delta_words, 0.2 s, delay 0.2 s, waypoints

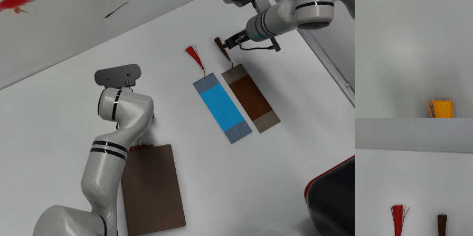R 146 695 416, -22 91 34, 83 0 55, 21. L -108 794 234, -4 97 23, 98 0 19, 6. Camera 806, 0 96 28, 100 0 0

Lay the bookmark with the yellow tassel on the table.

R right 0 tipaway 0 open 1 L right 10 up 1 away 3 tipnear 2 close 6
